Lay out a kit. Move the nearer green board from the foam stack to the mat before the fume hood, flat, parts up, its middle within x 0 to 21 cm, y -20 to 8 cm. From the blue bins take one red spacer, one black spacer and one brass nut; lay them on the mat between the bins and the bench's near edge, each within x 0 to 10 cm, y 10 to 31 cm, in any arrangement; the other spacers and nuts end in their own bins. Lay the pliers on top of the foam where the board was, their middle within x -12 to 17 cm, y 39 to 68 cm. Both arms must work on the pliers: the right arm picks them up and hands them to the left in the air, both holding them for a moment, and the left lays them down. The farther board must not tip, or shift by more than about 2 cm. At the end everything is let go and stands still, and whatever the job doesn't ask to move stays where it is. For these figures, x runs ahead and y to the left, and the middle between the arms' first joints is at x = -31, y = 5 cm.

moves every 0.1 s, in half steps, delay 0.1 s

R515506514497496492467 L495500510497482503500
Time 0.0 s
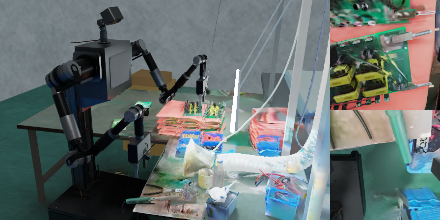C521 R473703576501600500466500406082e409689589 L560684768501600499467499406082e507677792

R526514527495490487468 L489498517496464506500
R543524544495484480490 L484498527491444510500
R558530556494480472500 L478498533488428513500
R556534557494476470500 L477498538488422513500
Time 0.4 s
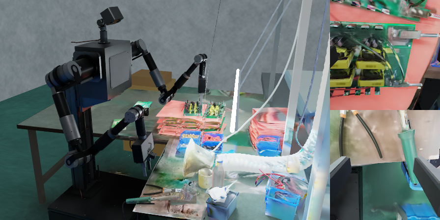C521 R482705581515599496474500404051e406691593 L558685773497600494501494400082e505677789

R550536552492476471500 L477498538488422513500
R536548536497488484500 L477496538488422515500
R523558522 L478496535488422515500
R514550510 L478496535486420514500
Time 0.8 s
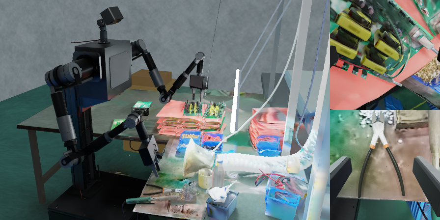C521 R494713590533594495486500401051e397694599 L553684783494598483558490420082e502677781

R508540504 L477496538486420514500
R501524502 L478496535488424513500
R495510504 L480498533489428510500e504480458
R495504504 L487498524490448508500e507480466
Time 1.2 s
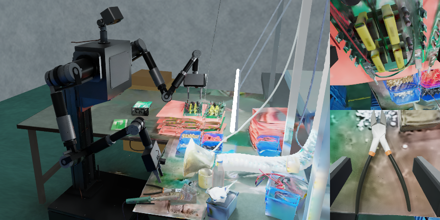C521 R496720590532595495486500401051e396695601 L549684792499596472594491468082e502675775

R494502502 L495498515492466507500
R494502502 L499498504497484503500
hold
L499500496
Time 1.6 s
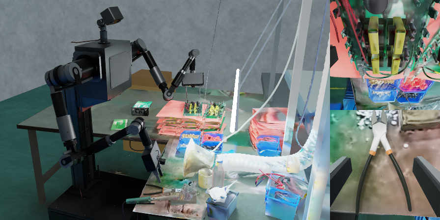C521 R496720590532595495486500401051e396695601 L547683795503595468599494490082e503673771

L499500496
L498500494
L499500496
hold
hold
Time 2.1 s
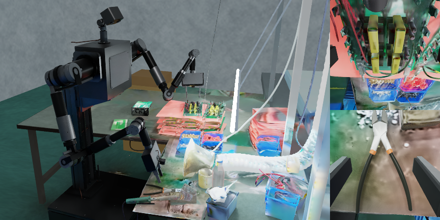C521 R495720590532595495486500401051e396695601 L547683795503595468599494490082e502673770

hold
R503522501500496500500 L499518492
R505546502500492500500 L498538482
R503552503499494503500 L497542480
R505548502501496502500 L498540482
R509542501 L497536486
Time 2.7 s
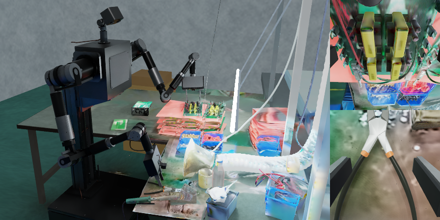C521 R497728592532595497490500400051e393695602 L548689791504595468599493490082e498675767

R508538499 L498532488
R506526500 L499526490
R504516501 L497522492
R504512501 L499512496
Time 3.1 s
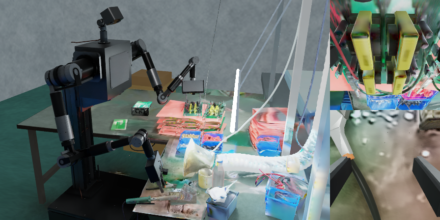C521 R499734591532595497491500400051e392696602 L548696789503595468599493489082e493677766

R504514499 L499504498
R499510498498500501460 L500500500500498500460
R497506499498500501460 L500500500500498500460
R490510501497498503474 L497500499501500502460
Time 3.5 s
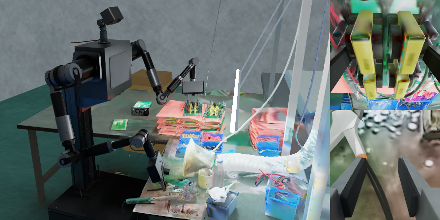C521 R501734592534594498491501400020e393696603 L548697789503595468599493490057e492678765

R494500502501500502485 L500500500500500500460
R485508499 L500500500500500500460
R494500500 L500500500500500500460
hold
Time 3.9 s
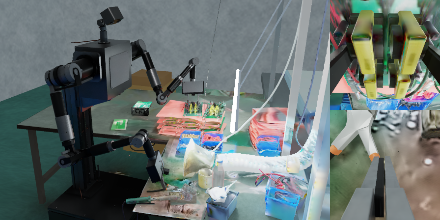C521 R500734592533594497491501400000e393696603 L548697789503595468599493490057e492678765

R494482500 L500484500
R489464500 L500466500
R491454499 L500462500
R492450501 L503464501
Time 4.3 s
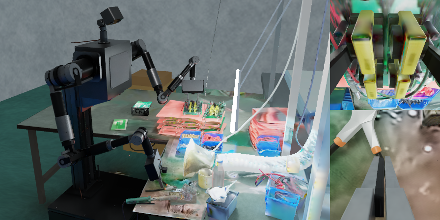C521 R497732592531595498492501400000e393696602 L547693788502595468599494490057e494677765

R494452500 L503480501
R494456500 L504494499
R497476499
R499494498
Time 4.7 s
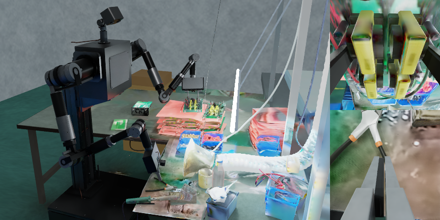C521 R495722593531595498492500400000e395695601 L547690789502595468599494490057e497675765

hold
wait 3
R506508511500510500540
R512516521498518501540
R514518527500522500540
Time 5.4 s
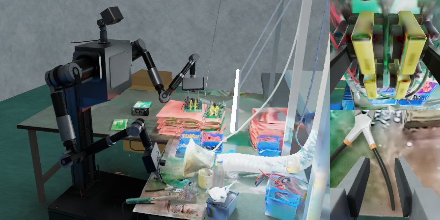C521 R496722592531595495485499401030e396695602 L547690789502595468599494490057e497675765

R512518528500522500534
R512520523500516500518
R513524519500510500500
R510526511
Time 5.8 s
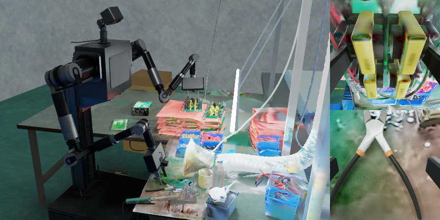C521 R499726596530595490472499404073e397696609 L547690789502595468599494490057e497675765

R509528507
R505516502
R501504502
hold
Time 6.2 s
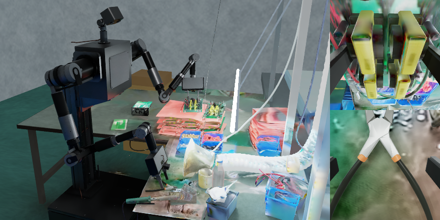C521 R501731597530595490471499404073e397696610 L547690789502595468599494490057e497675765

hold
R504510501500500500494
R507520502500500500494
R505520502
R505516502
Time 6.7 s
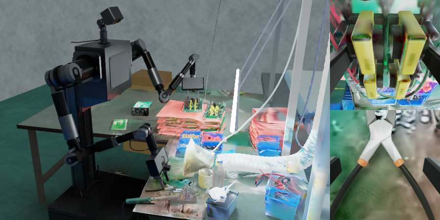C521 R502733598530595490471499404068e397696611 L547690789502595468599494490057e497675765

R504512501
R502510499
R502510499
R502510499
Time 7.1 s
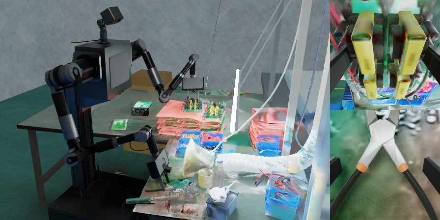C521 R503735598530595490471499404068e397696611 L547690789502595468599494490057e497675765

R500506500500500500460
R500502500500500500460
R500500500500500500460
R500500500500500500468
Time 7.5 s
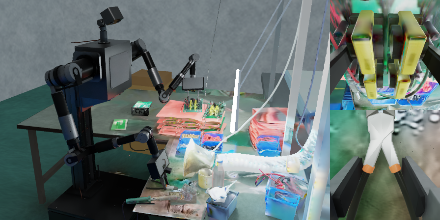C521 R503736598530595490470499404031e397696611 L547690789502595468599494490057e497675765

R500500500500500500471
R500500500500500500471
R500500500500500500471
R496480501
R492460503
R492450503
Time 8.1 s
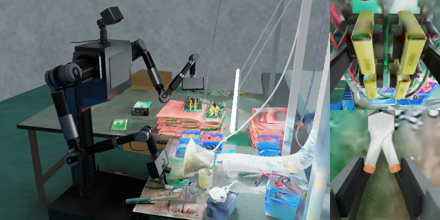C521 R501735598529595490471499404030e397696611 L547690788502595468599494490057e497675765

R493450505
R494452502
R494456502
R496476501
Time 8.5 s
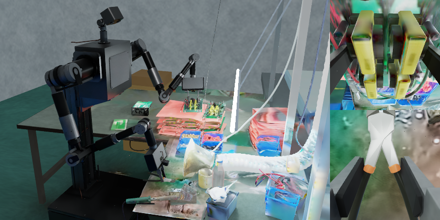C521 R499725599529595490471499404030e399696610 L547690788502595468599494490057e497675765

R500494500
hold
hold
R498480494 L500500475
R497460491 L497500450499502503490
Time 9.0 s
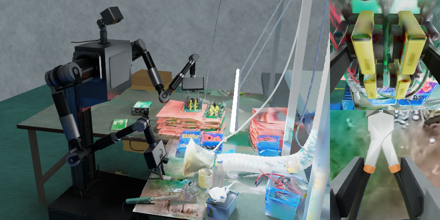C521 R498723599529595490471499404030e400695610 L547690788503595468599494490057e496675764

R498444484 L493500415499506503490
R496438478 L492500394499508503490
R496438470 L484500383499508503490
R493442462 L478502383499508503490e449520482
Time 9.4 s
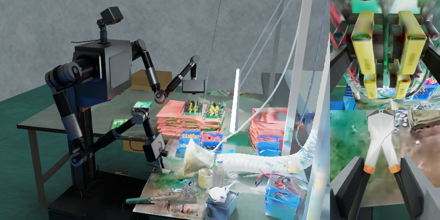C521 R497711597529595491471500404030e405694607 L546690770500595468599496487057e490674755

R488450455 L468502384499508503490e449540518
R486456450 L459506391501508504490
R487470456 L456506393501508502490
R489478464 L452506394501508502490
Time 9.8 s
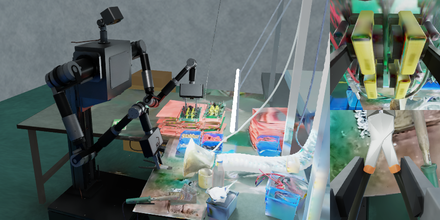C521 R495702588529595491471500404030e409692601 L540690746496594468599499483057e480679754

R495490480 L456506393498508501490
R500496494 L460506393498508501490
L462506393501506502490e491512512
L462508393501506502490e497508510
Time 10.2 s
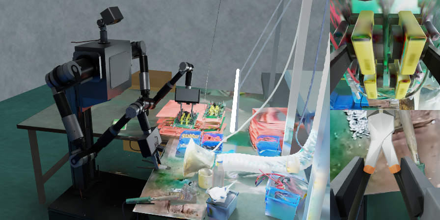C521 R494700584529595491470500405030e410691599 L531691722493594467598500479057e474683756

Re498498488 L463514394501506502490
Re497498486 L464516392
L463518390e507500502
L463522394e512500504
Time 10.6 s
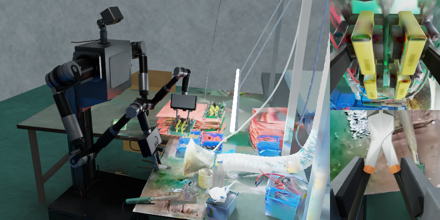C521 R494700584530595491471500404030e410691597 L524694699491594467597501477057e473683755

L466526397
L465526396
L465526394e527486493
L465526396e540482492
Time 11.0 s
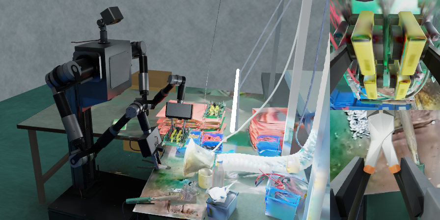C521 R494700584530595491471500404030e410691597 L516700676491594467597501477057e475682753

L468526397
L467526395
L469530401e547464477
L472536410e547462477
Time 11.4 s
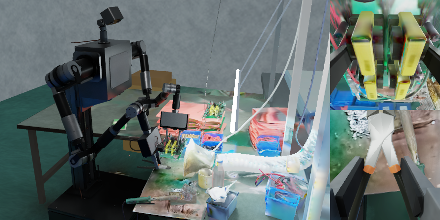C521 R494700584530595491471500404030e409691597 L509706654490594467597502477057e482677750

Re498498488 L482560438
Re497498486 L490580465
L492574484
L495566493
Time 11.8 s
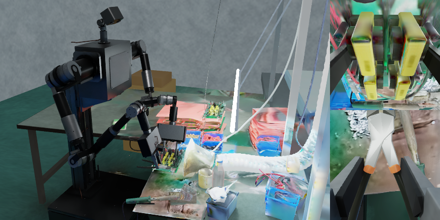C521 R494699584530595491471500404030e409691596 L506719642491594467597501477057e486674748

L499550498
L498536501
L498524501
L500518500
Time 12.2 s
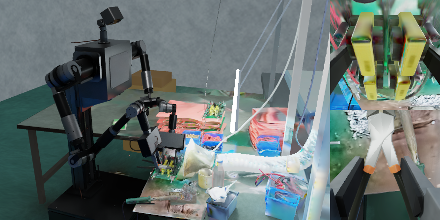C521 R494699584530595491471500404030e409691596 L505729642491594467597502477057e485675749

L500510500500502500515
L500502500500502500515
L500500500500500500508
hold
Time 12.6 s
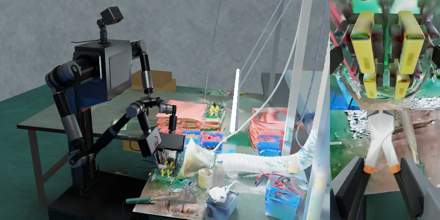C521 R494699584530595491471500404030e409691595 L505730641491594467597501476072e484675749

hold
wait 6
R499502522500488500490 L501478508
R497504546500474500490 L503454516
R494506574500456500490 L510438528496508501473
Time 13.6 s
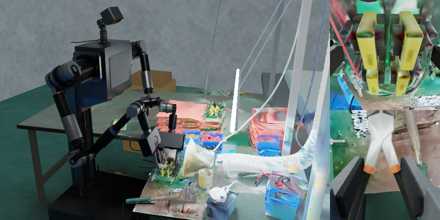C521 R494699587530595492477500403030e409691595 L505727642491594467597501476071e485675750

R495506593500446500490 L515432541496516501473
R493506600500442500490 L523432564492530503491
R492506605500440500490 L525434578487546507500
R492508605500440500490 L533436586487548507500
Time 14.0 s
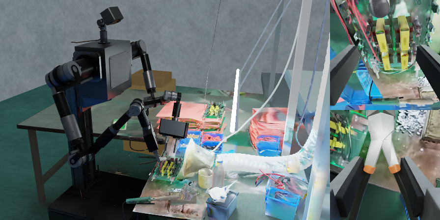C521 R493701605531595504517499401030e407692596 L507712653481592465591502458046e492675756

R492508605500440500490 L532434584487546507500e585474567
R497506599500438500490 L530440572487534507500e576476566
R502504595500438500490 L532448565487522507500
R510502590500450500490 L518464534487500507500
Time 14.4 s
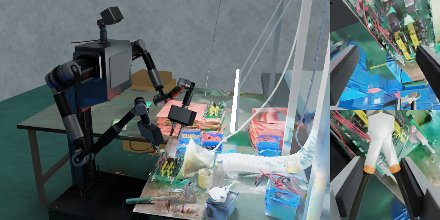C521 R491702627525595518560499420030e410692598 L513699669466587464574501433046e505673769

R518502587500458500490 L510480509492482507500
R534502590500478500490 L501494502496488506500e502506523
R545500592 Le512496517
R552498588 L501502504
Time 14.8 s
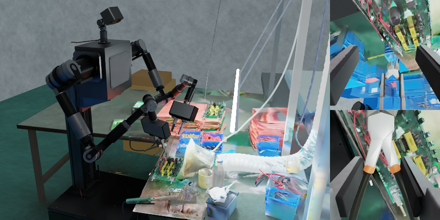C521 R496703646520595523577499436030e419690604 L514695672464583458577501437046e506674774

R556498580
R542498559
R529496541
R515498518 Le512494509
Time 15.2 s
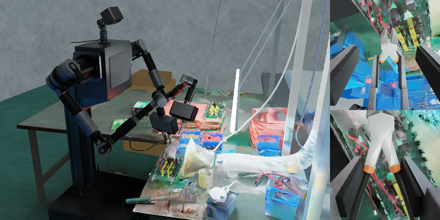C521 R506704660520595523577499436030e427687613 L514695672464583458577501437046e507674775

R504498505 Le512494509
hold
hold
hold
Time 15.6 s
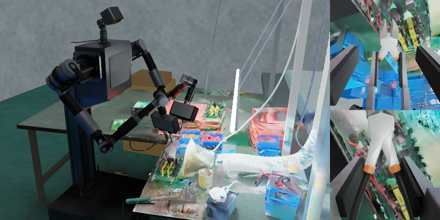C521 R507703662520595523577499436030e428686615 L514695672465583458578501437046e508673776

hold
L494514489500500500491
L489528481500500500491
L485532482
L486528484
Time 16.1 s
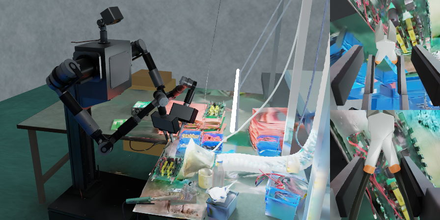C521 R507703662520595523577499436030e428686615 L514699670465584458578501437038e507674775

L489526487
L490524489e504500505
L492514494500500500462e506498506
L498504501502500499462
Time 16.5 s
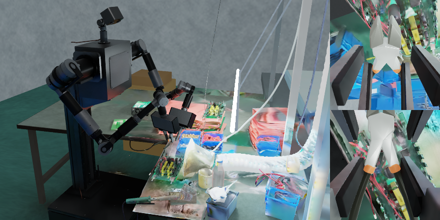C521 R507703662520595523577499436030e428686615 L511703667464583457577500437038e506675775

L500500500500500500480
L500500500500500500480
L500500500500500500480
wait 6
R501500502500500500529
R501500502500500500529
R500500500500498500518
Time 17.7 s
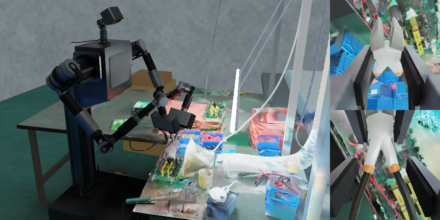C521 R507703662520595523577499436049e429686615 L510704667465583458577501437021e506675775

hold
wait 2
R493478492
R486454486
R475442466 L516498520
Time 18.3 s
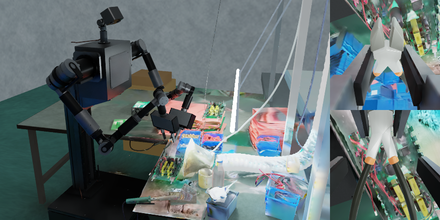C521 R506701661519595523577499437058e429686614 L511704667465584458577501437021e506675776

R460442448 L533498539
R446456430 L551494567
R437472418 L558492588
R437480416 L552488600
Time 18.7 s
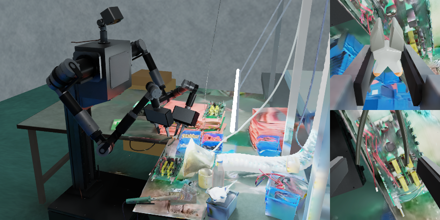C521 R497689650520595524578499437058e429685609 L518703677464583458577501436021e509674783

R437482418 L540484607503498497490
R453486438 L532482609
R468490456 L527482611e494508572
R484496480 L527482611502500499490e490506567
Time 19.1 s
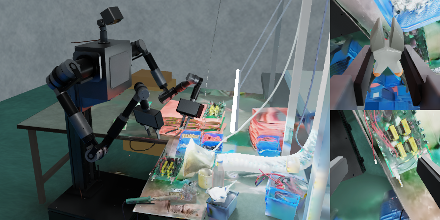C521 R486685635521595524577499437058e423687600 L526699700466585459577501437021e511674799

R496500495 L526482610502500499490
L527482611503498497490
L529482611
L529486611
